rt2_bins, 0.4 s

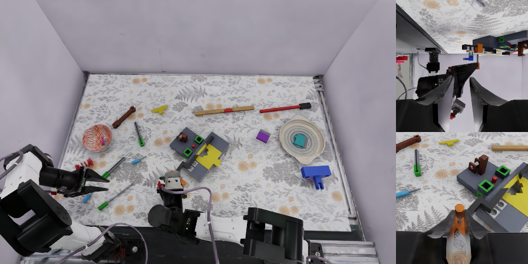R 235 108 116, 98 14 -15, 14 -99 0, 11. L 187 332 131, 1 -64 -77, 100 2 -1, 23. Camera -5 10 909, 46 2 -89, 2 -100 0

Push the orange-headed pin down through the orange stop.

0 128 128 128 128 128 128 255 128 128 128 128 128 128 193
